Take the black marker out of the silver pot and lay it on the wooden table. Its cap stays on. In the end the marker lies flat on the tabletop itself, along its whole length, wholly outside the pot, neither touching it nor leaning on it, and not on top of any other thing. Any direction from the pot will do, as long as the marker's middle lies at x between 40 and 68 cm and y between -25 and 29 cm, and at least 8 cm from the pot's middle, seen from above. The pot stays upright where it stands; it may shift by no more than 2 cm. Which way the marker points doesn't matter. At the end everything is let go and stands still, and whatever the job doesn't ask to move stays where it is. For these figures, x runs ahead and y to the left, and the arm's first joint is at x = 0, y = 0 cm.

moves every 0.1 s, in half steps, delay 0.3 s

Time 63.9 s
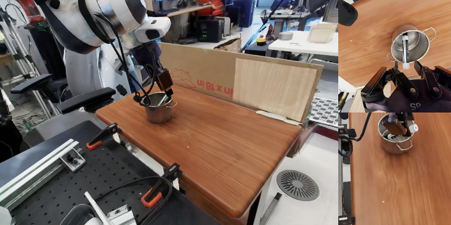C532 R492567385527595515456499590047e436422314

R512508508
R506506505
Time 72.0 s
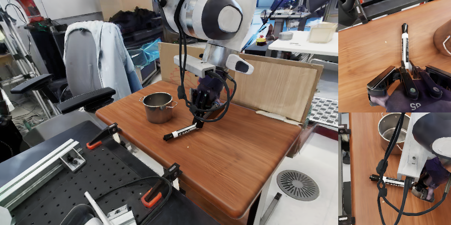C532 R512586363465592482456501590015e465445319

R497500503
hold
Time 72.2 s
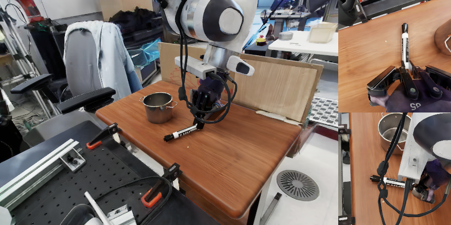C532 R512586363464592482456501590015e466446319

hold
hold
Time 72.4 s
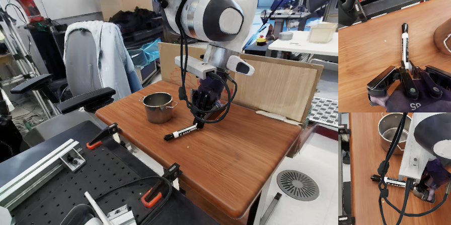C532 R512586363464592482456500590015e466446319

hold
hold
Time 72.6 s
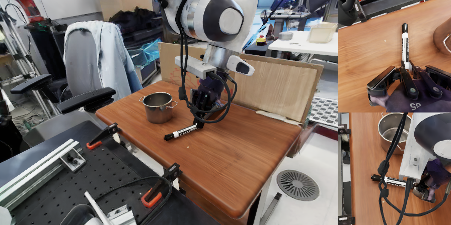C532 R512586363464592483457500590015e466446319

hold
R499498499500500500523
R499498499500500500523
R499498499500500500523
R499498499500500500515
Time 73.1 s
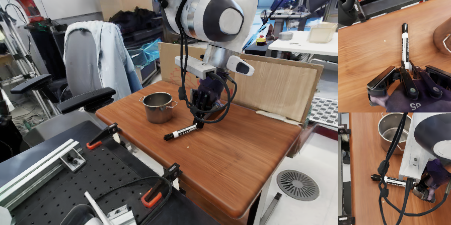C532 R512586363464592483457500590015e466446319

R499498499500500500506
hold
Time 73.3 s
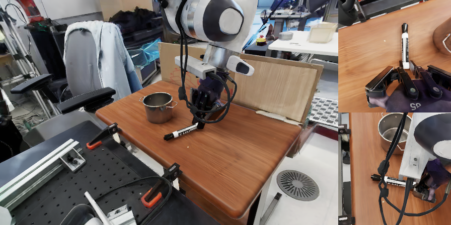C532 R512586363464592483457500590032e466446319

hold
hold
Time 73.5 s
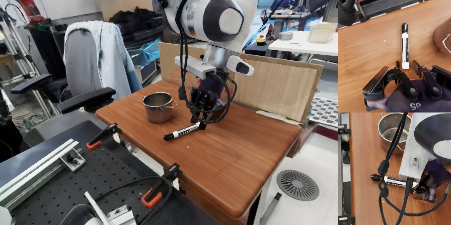C532 R512586363464592483457500590038e466446319

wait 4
R499474499500500500509
R499450499500500500509
R497410497500500500531
R494374495499498501524
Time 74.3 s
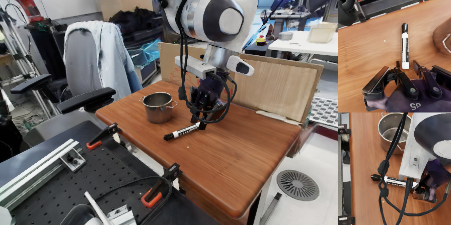C532 R512586363464592483457500590040e466446318

R491364492499498501539
R490368491499500501530
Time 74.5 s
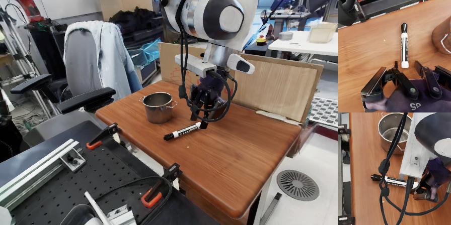C532 R513583364465592483457500590049e465444318

R487410488499500501521
R485450487497500503513
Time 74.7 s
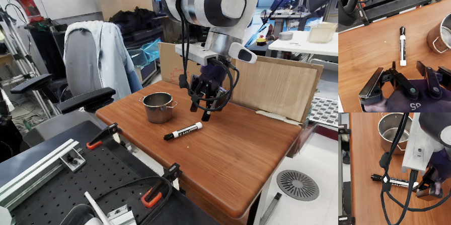C532 R514574365465592483456500590066e462440316

R485480487497500503505
R487496488
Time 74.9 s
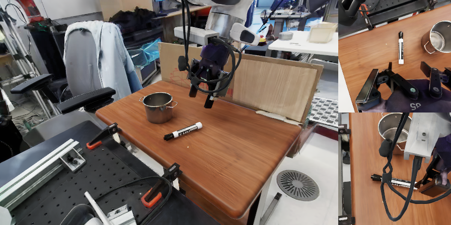C532 R514565365465592484457499590083e459436314

R490498491
R493494493
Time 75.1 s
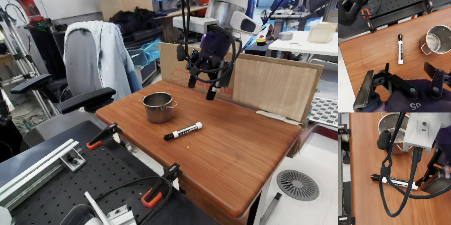C532 R513563364465592484457499590087e458435313

R496492496
R497492497
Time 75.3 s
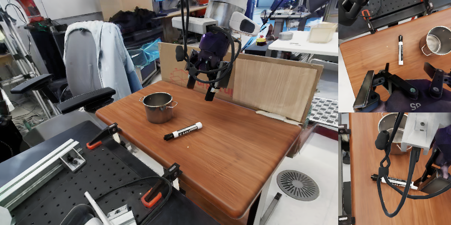C532 R513563364464592483457500590087e458434313

R499492499
R499494499
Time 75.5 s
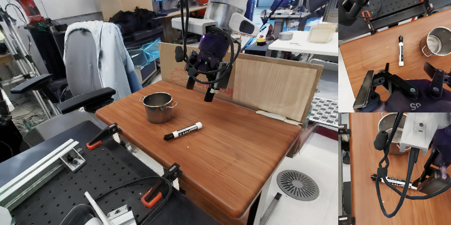C532 R512563363464592483457500590087e458434313

hold
hold
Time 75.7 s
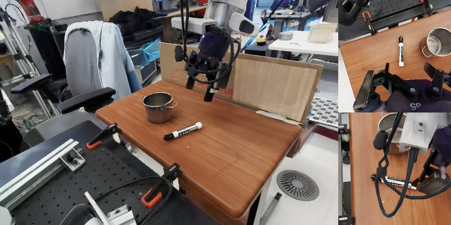C532 R512563363464592483457500590087e458434313

hold
hold
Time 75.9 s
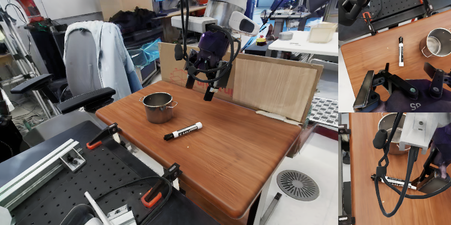C532 R512562363464592483457500590087e458434313

hold
hold
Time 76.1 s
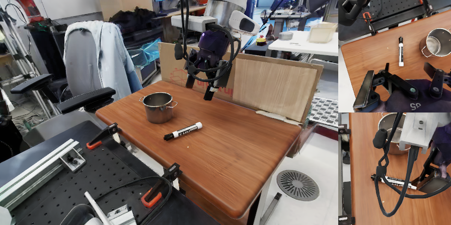C532 R512562363464592483457500590087e458434313

hold
hold
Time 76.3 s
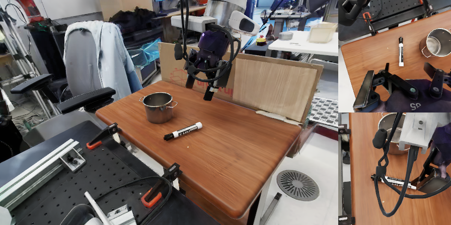C532 R512562363464592483457500590087e458434313

hold
hold
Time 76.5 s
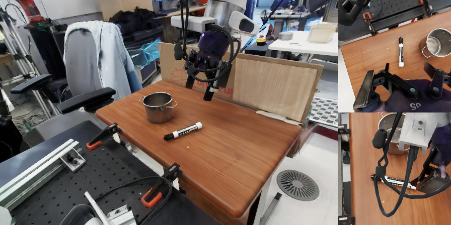C532 R512562363464592483457500590087e458434313

hold
hold
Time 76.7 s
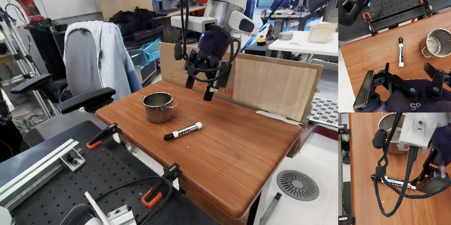C532 R512562363464592483457500590087e458434313

hold
hold
